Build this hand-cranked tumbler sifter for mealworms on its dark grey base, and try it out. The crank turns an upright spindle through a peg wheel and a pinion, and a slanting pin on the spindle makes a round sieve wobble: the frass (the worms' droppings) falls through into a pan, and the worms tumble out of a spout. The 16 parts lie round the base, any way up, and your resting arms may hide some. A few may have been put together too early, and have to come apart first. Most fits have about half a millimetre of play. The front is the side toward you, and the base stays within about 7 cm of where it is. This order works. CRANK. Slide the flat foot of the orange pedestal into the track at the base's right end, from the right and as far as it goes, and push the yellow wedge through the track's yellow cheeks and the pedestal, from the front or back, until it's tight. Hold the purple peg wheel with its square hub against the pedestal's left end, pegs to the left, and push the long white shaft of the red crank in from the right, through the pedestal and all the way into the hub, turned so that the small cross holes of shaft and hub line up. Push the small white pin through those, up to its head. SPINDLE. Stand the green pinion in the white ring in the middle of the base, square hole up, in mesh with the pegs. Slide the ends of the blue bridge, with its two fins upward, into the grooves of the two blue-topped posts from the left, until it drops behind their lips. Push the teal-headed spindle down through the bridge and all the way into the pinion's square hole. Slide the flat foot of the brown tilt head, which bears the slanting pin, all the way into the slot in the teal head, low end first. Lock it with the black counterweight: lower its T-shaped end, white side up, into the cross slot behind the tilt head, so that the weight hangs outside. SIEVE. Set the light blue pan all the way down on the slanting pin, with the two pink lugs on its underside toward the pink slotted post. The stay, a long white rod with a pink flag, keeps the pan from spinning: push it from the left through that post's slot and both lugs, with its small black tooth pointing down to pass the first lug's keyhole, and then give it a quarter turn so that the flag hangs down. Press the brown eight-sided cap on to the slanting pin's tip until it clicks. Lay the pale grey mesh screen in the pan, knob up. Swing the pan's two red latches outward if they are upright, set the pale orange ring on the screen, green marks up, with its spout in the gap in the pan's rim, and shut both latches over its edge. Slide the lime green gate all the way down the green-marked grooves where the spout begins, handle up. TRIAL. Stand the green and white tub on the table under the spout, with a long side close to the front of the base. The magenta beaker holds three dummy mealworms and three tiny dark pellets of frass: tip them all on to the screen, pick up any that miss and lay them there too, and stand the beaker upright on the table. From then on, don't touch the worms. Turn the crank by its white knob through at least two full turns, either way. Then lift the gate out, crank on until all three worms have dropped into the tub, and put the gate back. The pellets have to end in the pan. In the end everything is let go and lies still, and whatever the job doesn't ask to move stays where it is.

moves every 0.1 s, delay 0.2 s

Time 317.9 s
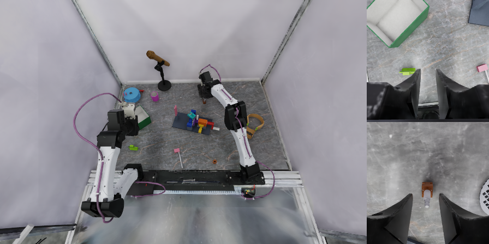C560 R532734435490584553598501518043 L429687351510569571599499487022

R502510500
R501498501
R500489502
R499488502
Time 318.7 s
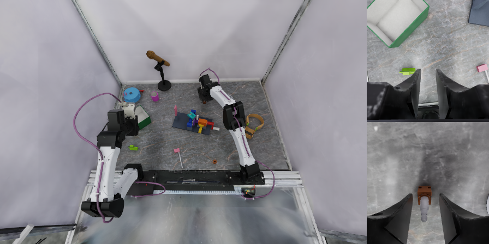C560 R533742435492587548599499517043 L429687351510569571599499487022

R499493501
R499493501
R499493501
R499494501
R499494501
R499494501
R499495501
R499498500
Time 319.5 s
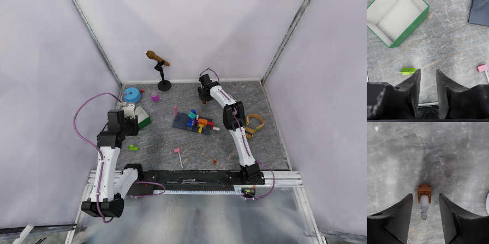C560 R533741435492587549599499517043 L429687351510569571599499487022

hold
R499498492499499500500
R499494484497499499500
R499488476496499499500
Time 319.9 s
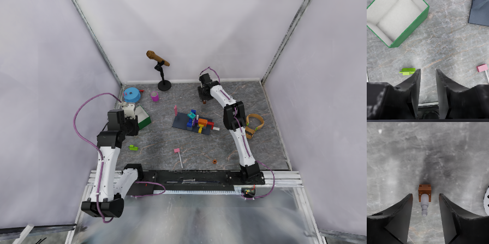C560 R533739435492587550599500517043 L429687351510569571599499487022

R500486470495499499500
R501492470494499499500
R500498472494499499500
R498507482495499499500
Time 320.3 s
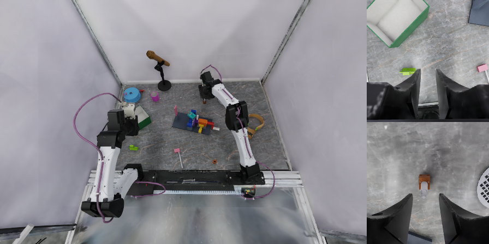C560 R534731432492586550599500516043 L429687351510569571599499487022

R498515489495498499500
R499519495496498498500
R499519497497498498500
R499519497497498498500
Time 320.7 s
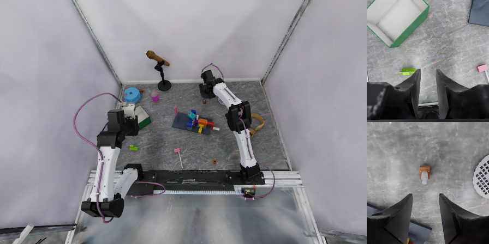C560 R534727429491586551599500516043 L429687351510569571599499487022

R499519497497498498500
R499519497497498498500
R499519497497498498500
R499519497497499499500
R499518497497499499500
R499518497497499499500
R499515497497499499500
R499513498
R499509498
R499504499
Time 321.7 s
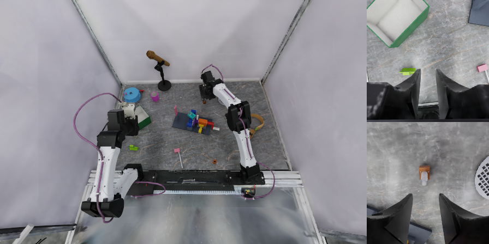C560 R534729429492586550599500516043 L429687351510569571599499487022

hold
R499497500
R499497500
R499498500
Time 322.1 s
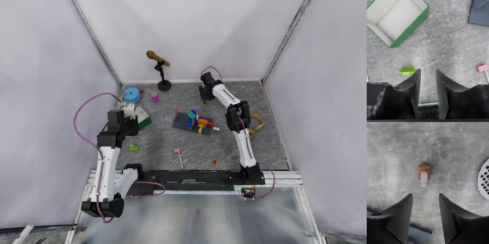C560 R534732428492587548599500517043 L429687351510569571599499487022

R499498500
R499498500
R499498500
R499498500
R500498500
R500498500
R500498500
R500498500
R500498500
R500498500
R497502509503500500500
R495505518505499501500
R496512523505499500500
R497518525504499500500
R500519523503500500500
R502511517
R503505515503501500500
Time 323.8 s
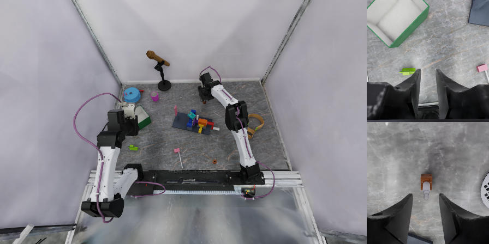C560 R533736432491586550598500518043 L429687351510569571599499487022

R502501516504501501500
R501501517504501501500
R502503515503501500500
R502504509
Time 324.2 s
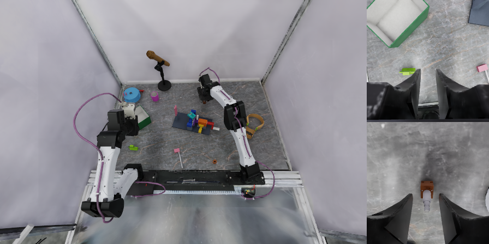C560 R532739434491586550598500518043 L429687351510569571599499487022

R502503503500501500500
R502501500499501500500
R503501498
R504501499
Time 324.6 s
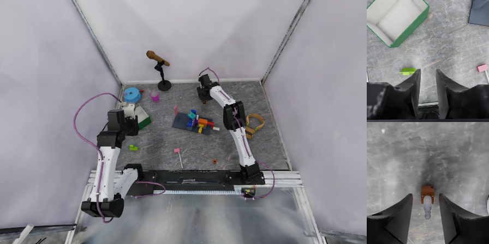C560 R532741435491586550598500518043 L429687351510569571599499487022

R505501499
R505501499
R505501499
R505501499
R505501499
R504501499
R502500499
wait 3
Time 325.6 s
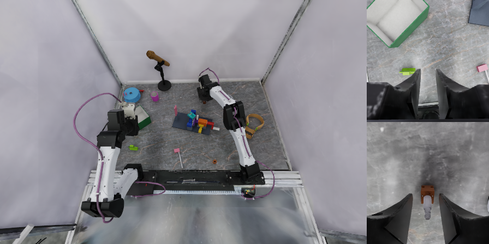C560 R532741435491586550598500518043 L429687351510569571599499487022

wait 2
R501499500499500500460
R501499500500500500460
R500499501500500500472
R500498502501500500482
R500498502501500500482
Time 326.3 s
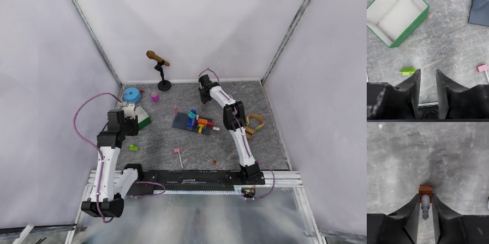C560 R532741434491587549598499518019 L429687351510569571599499487022

R500498502501500500482
R500498502
R500498502
R500498502
R500498502
R500498502
R500498502
R500498502
R500498502
R500498502
R500498502
R500498502
R500498502
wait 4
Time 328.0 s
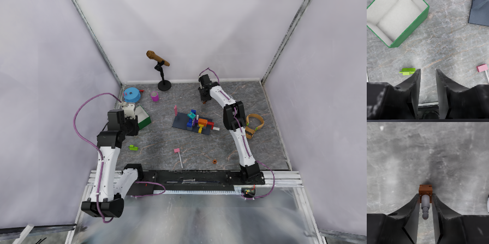C560 R532741435491587549598499518019 L429687351510569571599499487022

hold
R499497497499500500490
R498494495498499499490
R493483493499498500490
R488474490499496501490
R483469484498494501490
R479462479498491500490
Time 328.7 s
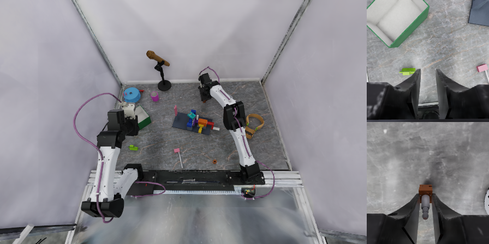C560 R532738435491586550598500518019 L429687351510569571599499487022

R467455470498487501490
R458451462498483501490
R456452457498481501490
R457454458499480501490
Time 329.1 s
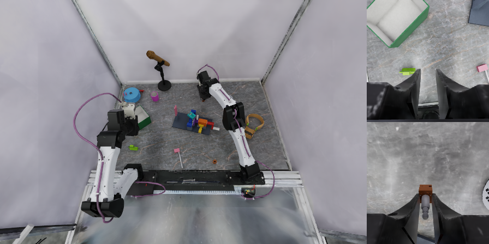C560 R528732432490587548597499523019 L429687351510569571599499487022

R464460461499482501490
R467469460498482500490
R468477458497482499490
R469481458497482499490
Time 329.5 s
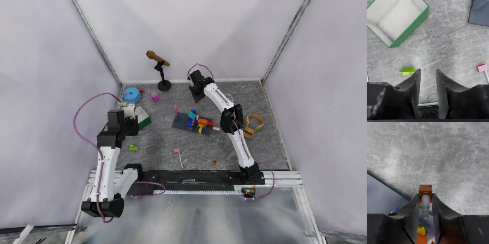C560 R515722423482587545592500538020 L429687351510569571599499487022

R465482457498481500490
R465484457499480501490
R471488461499483501490
R476493464499484501490
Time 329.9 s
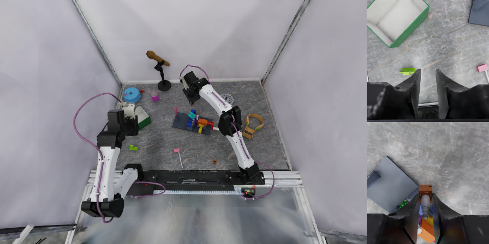C560 R505717415476588542586499552020 L429687351510569571599499487022

R479495469499486501490
R483497473500488501490
R487498475500490502490
R491499476500491502490
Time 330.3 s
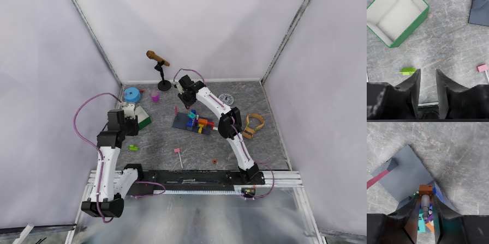C560 R499716407472588537578499562020 L429687351510569571599499487022

R493496480500493503490
R494494485501494503490
R495495486501495503490
R496496490501496502490
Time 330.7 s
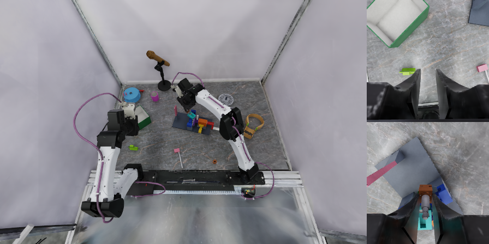C560 R498718402470589535575499566020 L429687351510569571599499487022

R496496493501497502490
R495494497502497502490
R495495497502497502490
R496495496501497501490
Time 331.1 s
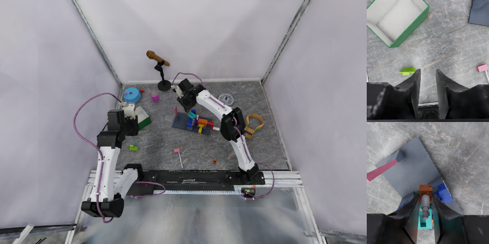C560 R498717402470588536575499566020 L429687351510569571599499487022

R496495495501497501490
R497495494501497501490
R496495494501497501490
R496496494500497501490
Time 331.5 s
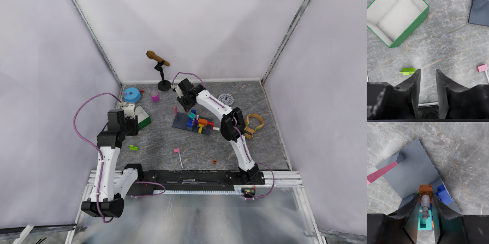C560 R498717402469588536575499566020 L429687351510569571599499487022

R497496494
R497496494
R498497494
R498499495
R500502497
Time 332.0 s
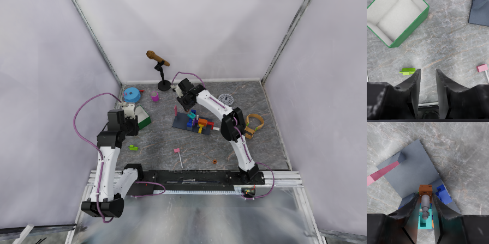C560 R497716402468587537574498568020 L429687351510569571599499487022

R500504499
R501504500
R501503500
R501503500
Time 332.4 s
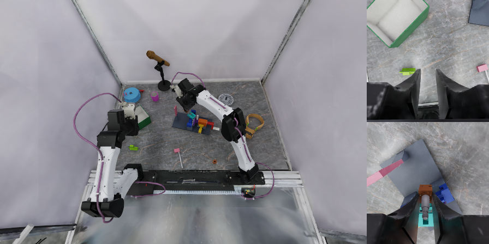C560 R497715401467587536573499568020 L429687351510569571599499487022

R501503500
R501503500
R501503500
R501503500
R500502501
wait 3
R503502499499501500490
R505502498498502499490
R508503496497502498490
R508503495496502498490
R510503493496503498490
R511503492495503498490
R507501494497502499490
R503498497499501500490
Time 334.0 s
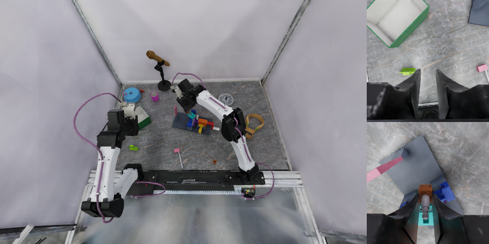C560 R497716400468588534573499568020 L429687351510569571599499487022

R502497498
R502497498
R502497498
R502496499
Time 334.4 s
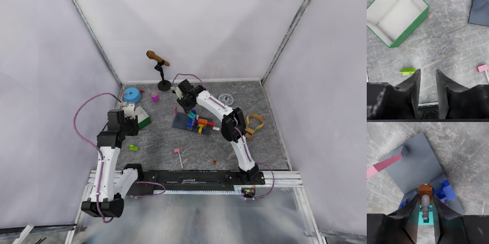C560 R498717399469589533573500568020 L429687351510569571599499487022

R502495499
R501495499
R501495500
R501494500
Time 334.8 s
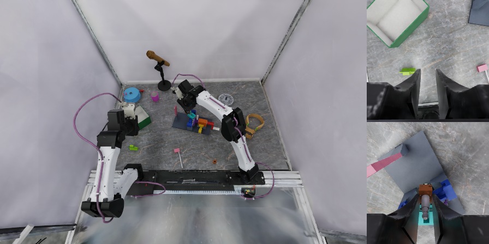C560 R498718399470589533573500568020 L429687351510569571599499487022

R501495500
R501497500
hold
R500502501
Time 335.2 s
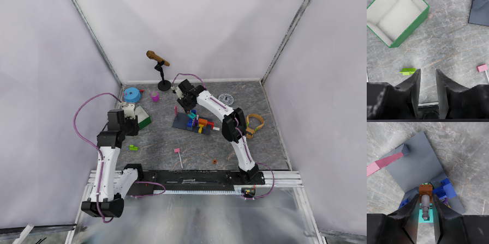C560 R498716398469589534573500568020 L429687351510569571599499487022

R501503501
R500503501
R500502501
R500502501
R500502500
R500502500
R500502500
R500502500
R500502500
R500502500
R500502500
R500502500
R500502500
R501502501500499499490
R501502501501498499490
R501502500
R501503500500499499490
R501502500
R501502500
R501502500
R501502500
R501502500
R501502499
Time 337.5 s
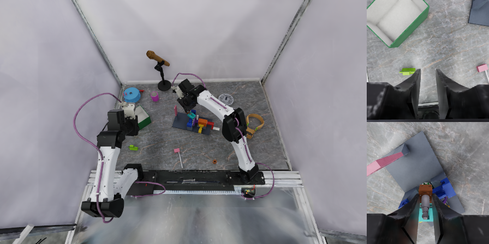C560 R498716398469589534573500568020 L429687351510569571599499487022

R501502499
R500502499
R500502499
hold
R501501499
R501501499499501501490
hold
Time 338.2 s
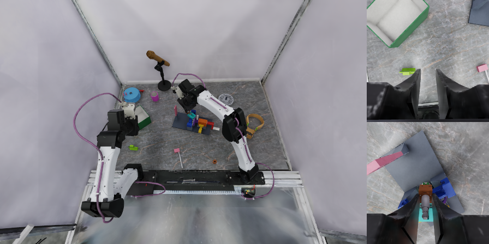C560 R498716398469589534573500568020 L429687351510569571599499487022

hold
R500498500
R499498499
R500498499
R499496500
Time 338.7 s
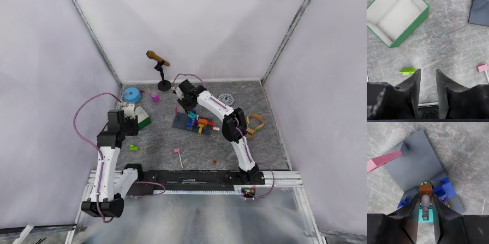C560 R499717398469589533573500568020 L429687351510569571599499487022

R500495498
R502495497
R503496496
R504494495
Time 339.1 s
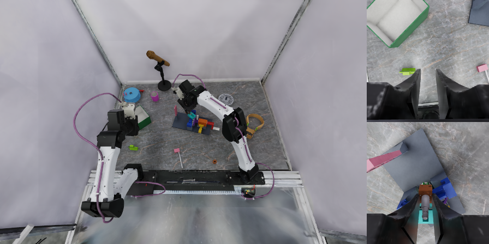C560 R499718398469589533573500568020 L429687351510569571599499487022

R504490496
R504489496
R504489496
R504489496
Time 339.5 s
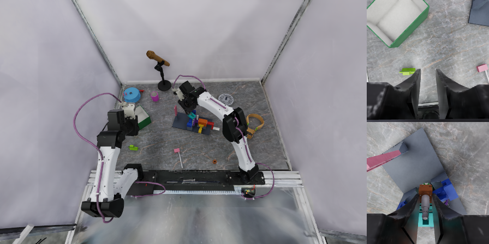C560 R499719398469589533573501568020 L429687351510569571599499487022

R504489496
R503490496
R503493496
R503498496
R502503499
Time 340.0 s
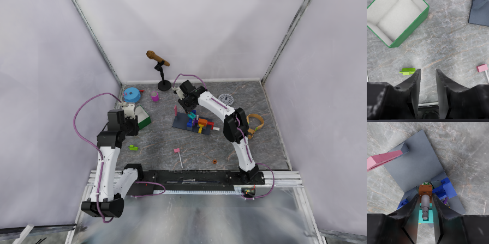C560 R499716398468588534573501568020 L429687351510569571599499487022

R501503499
R501503499
R499502501
R498501503
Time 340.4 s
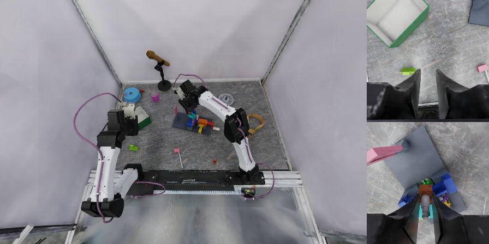C560 R500716396469589533573501568020 L429687351510569571599499487022

R498501503
R498501502
R498501502
R498501502
R498501502
R498501502
R498501502
R498501502
R498501502
R498501502
R498501502
R498501502
R500501500
R503501497
R505502494
R505501494
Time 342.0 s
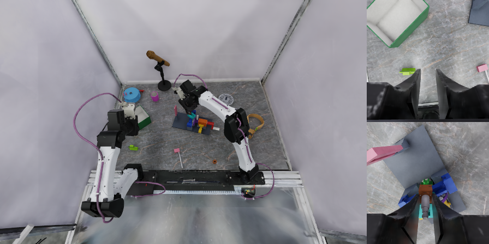C560 R500716397468589533573501568020 L429687351510569571599499487022

R508501491
R510501489498499498490
R510501488497499498490
R512502487497499498490
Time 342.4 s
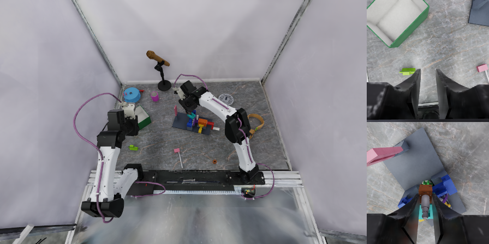C560 R500716397467588535573501568020 L429687351510569571599499487022

R513501486497499498490
R514502485497499498490
R515502484497499497490
R514502485497499497490
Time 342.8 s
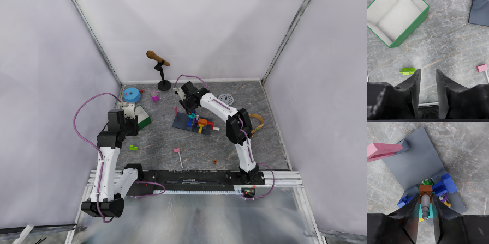C560 R501716396467587536573500568020 L429687351510569571599499487022

R514502485497499497490
R515502483496499497490
R517502481496499496490
R516502482496499496490
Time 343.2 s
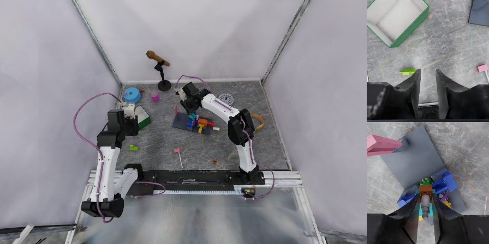C560 R502716395466587537574500568020 L429687351510569571599499487022

R513501485496499497490
R511502488497499497490
R509501489497499497490
R509501489497499497490
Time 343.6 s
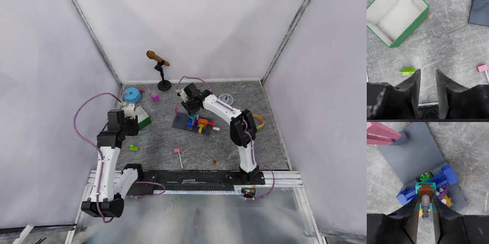C560 R504716393467587536574500567020 L429687351510569571599499487022

R509502489497499497490
R509501489497499497490
R508501490497499497490
R506501492497499498490
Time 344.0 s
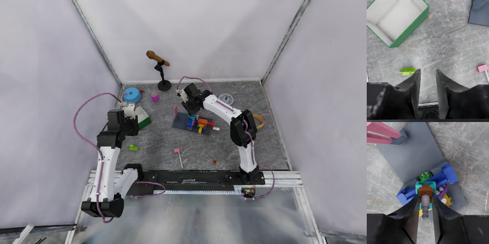C560 R504716392467587536574500567020 L429687351510569571599499487022

R504501494498499498490
R504501494498499498490
R504501495
R504501495
R503500496
R503500496
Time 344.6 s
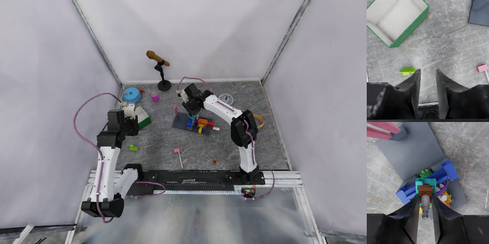C560 R505716392468588535574500568020 L429687351510569571599499487022

R503501496
R503501496
R500500500500500500490
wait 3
R503502497498500498490
R507505494497500497490
R508506493497501496490
R510507492496501495490
R512509491495501494490
R513510490495501494490
R513510489495501494490
R513510489494501494490
R505502496498501497490
R498494502501500500490
